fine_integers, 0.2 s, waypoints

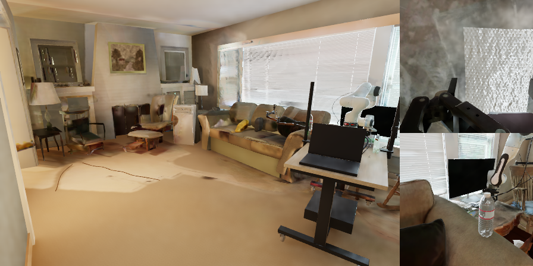R 541 -126 11, -3 1 -100, 99 11 -3, 88. Camera -2720 -219 770, 77 60 -23, 61 -79 0
54112,-12593,1087,-20689,-23208,140,8787

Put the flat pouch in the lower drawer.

54599,-12843,-320,-20919,-23282,-38,8834
